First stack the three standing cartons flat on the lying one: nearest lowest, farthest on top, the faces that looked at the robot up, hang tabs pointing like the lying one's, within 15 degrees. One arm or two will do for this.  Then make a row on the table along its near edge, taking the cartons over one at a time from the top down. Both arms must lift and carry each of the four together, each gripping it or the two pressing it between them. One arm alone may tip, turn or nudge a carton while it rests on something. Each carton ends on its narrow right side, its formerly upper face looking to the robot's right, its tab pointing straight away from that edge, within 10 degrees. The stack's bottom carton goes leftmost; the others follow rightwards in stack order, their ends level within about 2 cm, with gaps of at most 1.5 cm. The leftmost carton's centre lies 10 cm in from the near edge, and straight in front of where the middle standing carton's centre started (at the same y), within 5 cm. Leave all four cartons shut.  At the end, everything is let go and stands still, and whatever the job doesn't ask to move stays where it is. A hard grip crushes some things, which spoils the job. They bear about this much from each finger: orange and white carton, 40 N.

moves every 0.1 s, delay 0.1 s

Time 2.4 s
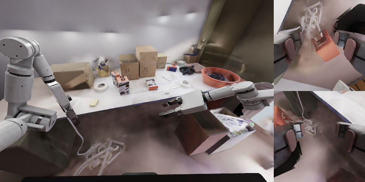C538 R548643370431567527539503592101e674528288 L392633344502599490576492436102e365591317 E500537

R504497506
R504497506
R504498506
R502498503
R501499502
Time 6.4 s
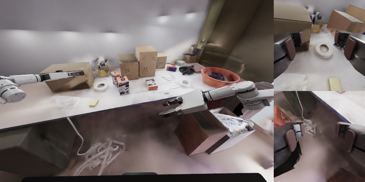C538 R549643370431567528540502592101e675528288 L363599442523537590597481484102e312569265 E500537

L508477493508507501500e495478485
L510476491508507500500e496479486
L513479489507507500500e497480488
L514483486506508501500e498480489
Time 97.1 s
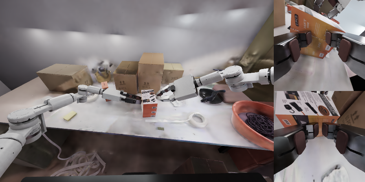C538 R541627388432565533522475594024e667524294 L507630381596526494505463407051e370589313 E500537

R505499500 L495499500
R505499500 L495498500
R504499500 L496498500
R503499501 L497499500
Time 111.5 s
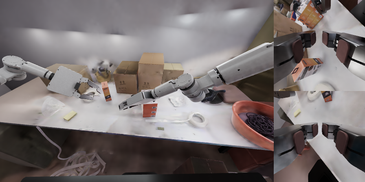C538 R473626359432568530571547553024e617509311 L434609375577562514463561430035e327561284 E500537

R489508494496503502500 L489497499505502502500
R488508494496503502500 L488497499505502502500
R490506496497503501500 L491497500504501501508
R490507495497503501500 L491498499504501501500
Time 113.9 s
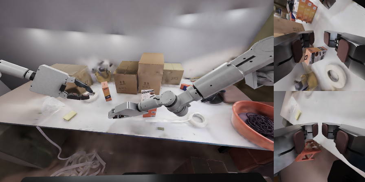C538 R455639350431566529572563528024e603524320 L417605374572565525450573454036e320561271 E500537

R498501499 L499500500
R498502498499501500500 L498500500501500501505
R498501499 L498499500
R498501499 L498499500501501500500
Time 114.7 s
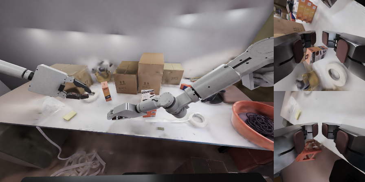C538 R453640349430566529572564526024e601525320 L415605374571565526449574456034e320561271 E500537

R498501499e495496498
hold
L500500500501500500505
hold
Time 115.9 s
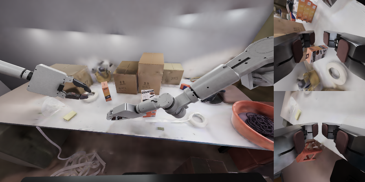C538 R452640349431566529572565525024e600525320 L415604374571565527448574457033e319561270 E500537

L500500500500500500507 B509516488
B510517486
B510517485
B510517485
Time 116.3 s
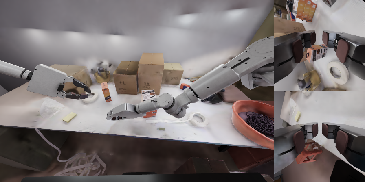C538 R448640350431566529572565525024e595524321 L411603376571565527448574457032e315561272 E500537

L500500500500500500506 B510517485
B510517485
B510517484
L500500500500500500509 B510517484
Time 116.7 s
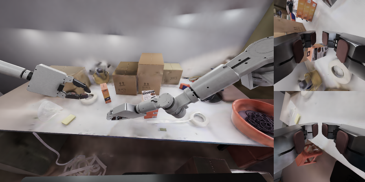C539 R446643350431566529572565525024e593527321 L408607375571565527448574457034e312564271 E500537

B510518484
B510518485
L500500500500500500505 B510518485
L500500500500500500505 B510517485
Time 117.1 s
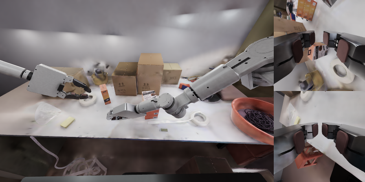C538 R445641352431566529572565525024e593526323 L407605377571565527448574457038e312562273 E500537

B510517484
B510517484
L500501500500500500506 B510517484
B510518485
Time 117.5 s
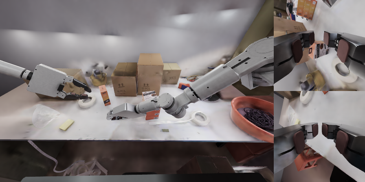C538 R448638352430566529572565526024e595522324 L410602377571565527448574457039e315559273 E500537

B511518485
B511518485
B511518484
B510517484
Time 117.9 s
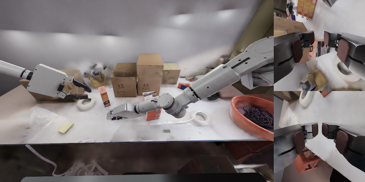C538 R447639351431566530572565525024e595524321 L410603376571565526448574457036e314560273 E500537

B510517484
L500500500500500500509 B510517484
B510517484
B510518484
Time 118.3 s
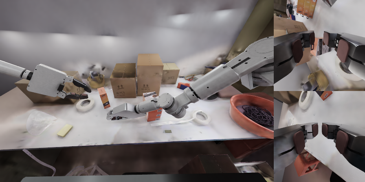C538 R450643355431566530572565524024e597528324 L412607380571565526448574458034e315564278 E500537

L500500500500500500507 B510518485
B510518485
B510518485
B510518485
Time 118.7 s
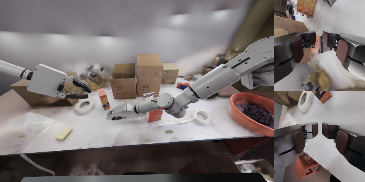C538 R449638351431566529572565525024e597523322 L412602376571565527448574457033e316559272 E500537

L500500500500500500505 B510517484
B510517484
B510517484
L500500500500500500506 B510517485
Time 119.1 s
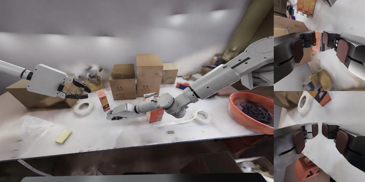C538 R449640350431566530572565525024e597524320 L412604376571565526448574458036e315561273 E500537

B510518485
B510518485
L500500499500500500508 B510518485
B510518484
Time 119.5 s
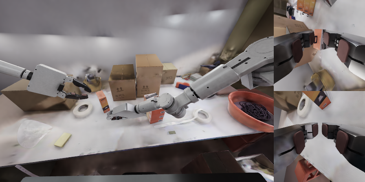C538 R449640350431566529572565525024e596525321 L411604375571565527448574457039e316561272 E500537

B510518484
B510518484
B510518484
B510517485
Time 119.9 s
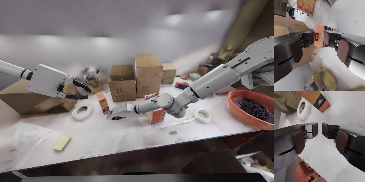C538 R452638349431566529572565525024e600522320 L415602374571565527448574457036e319559271 E500537

B510517485
L500500500500500500505 B510517485
B510518485
B510518484
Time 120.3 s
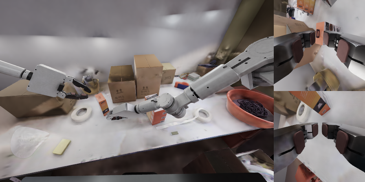C538 R449639352431566529572565525024e597524323 L412603377571565527448574457032e316560273 E500537

L500500500500500500510 B510518484
B509518484
B509518485
L500500500500500500507 B507513488
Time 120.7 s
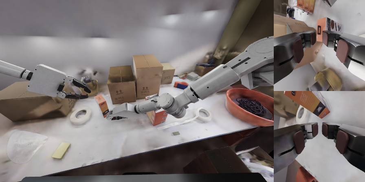C538 R450640351430566529572565526024e598524323 L412604375571565528449574457035e317561270 E500537

B505509492
B504505495
hold
hold
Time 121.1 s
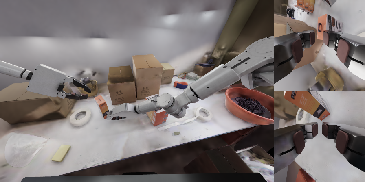C538 R448640351431566529572565525024e596525322 L410604376571565527448574457038e315561272 E500537

hold
hold
L499500500500500500508
L500500500
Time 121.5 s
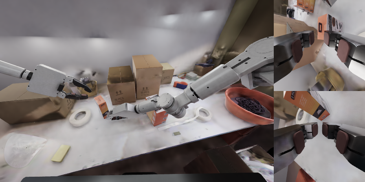C538 R448640351431566529572565525024e596525322 L410604376571565527448574457040e315561272 E500537

hold
L500500500500500500506
hold
hold
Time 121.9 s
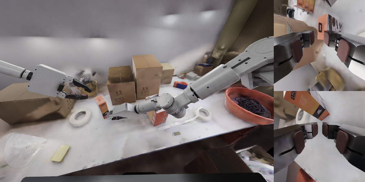C538 R448640351431566529572565525025e596525322 L410604376571565527448574457036e315561272 E500537

hold
hold
hold
hold
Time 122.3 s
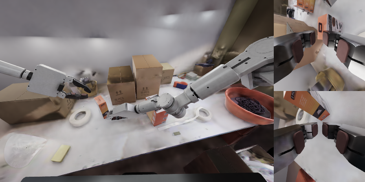C538 R448640351431566529572565525025e596525322 L410604376571565527448574457033e315561272 E500537

L500500500500500500506
hold
hold
L500500500500500500506
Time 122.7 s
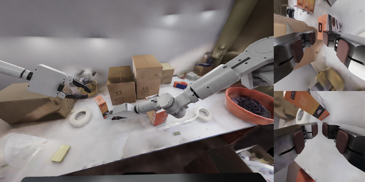C538 R448640351431566529572565525025e596525322 L410604376571565527448574457036e315561272 E500537

hold
hold
L500500500500500500509
hold
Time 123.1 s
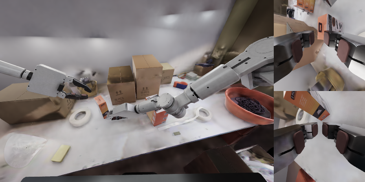C538 R448640351431566529572565525025e596525322 L410604376571565527448574457038e315561272 E500537

hold
L500500500500500500508
hold
hold
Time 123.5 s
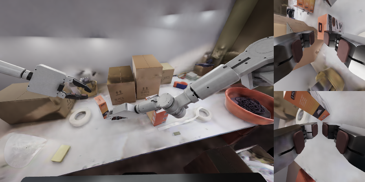C538 R448640351431566529572565525025e596525322 L410604376571565527448574457034e315561272 E500537

L500500500500500500505
hold
hold
L500500500500500500505
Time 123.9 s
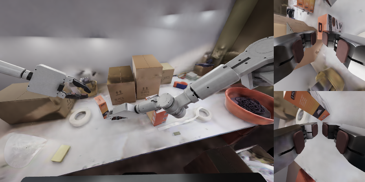C538 R448640351431566529572565525025e596525322 L410604376571565527448574457033e315561272 E500537

hold
hold
hold
L500500500500500500509
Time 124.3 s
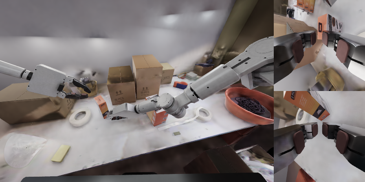C538 R448640351431566529572565525025e596525322 L410604376571565527448574457034e315561272 E500537

hold
hold
L500500500500500500508
hold
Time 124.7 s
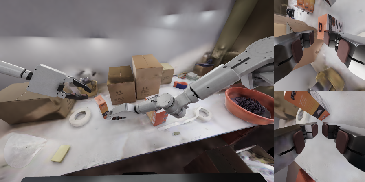C538 R448640351431566529572565525025e596525322 L410604376571565527448574457039e315561272 E500537

hold
L500500500500500500506
hold
hold
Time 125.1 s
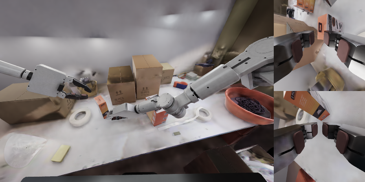C538 R448640351431566529572565525025e596525322 L410604376571565527448574457035e315561272 E500537

L500500500500500500505
hold
hold
hold
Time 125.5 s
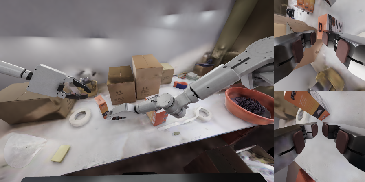C538 R448640351431566529572565525025e596525322 L410604376571565527448574457033e315561272 E500537

hold
hold
hold
L500500500500500500507
